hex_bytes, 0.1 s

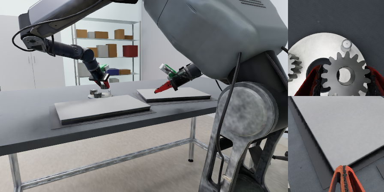R 61 166 793, -87 49 2, 2 0 100, 0. L -222 193 1045, 24 77 59, 92 1 -38, 42. Camera 254, 0 23 97, 100 0 0

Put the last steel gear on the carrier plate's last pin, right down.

800800800800800800FFF800800800800800800B36
